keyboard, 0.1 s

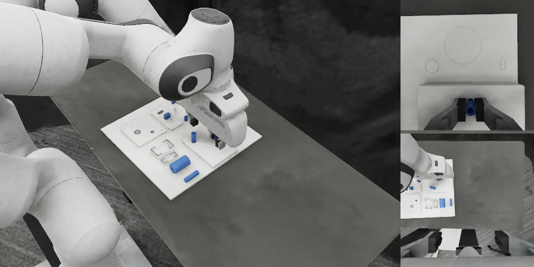R 12 612 619, -2 100 0, 64 1 -77, 78. L 48 890 874, 0 100 0, 66 0 -75, 12. Camera 922, 0 71 71, 100 0 0

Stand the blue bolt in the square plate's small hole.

L> a1 r12 x12
